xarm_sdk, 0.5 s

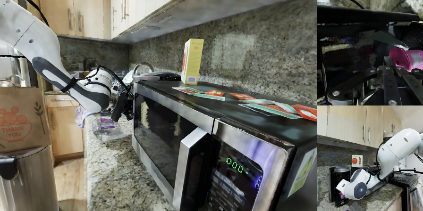R 825 108 101, 86 -34 -38, -36 13 -92, 1. Camera 315 -465 366, 70 66 -28, 70 -71 7
arm.set_servo_cartesian([824.8, 107.6, 101.1, -112.4, -0.7, -111.3])
arm.set_gripper_position(5)

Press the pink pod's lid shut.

arm.set_servo_cartesian([826.1, 110.6, 89.9, -113.0, -0.3, -111.7])
arm.set_gripper_position(0)
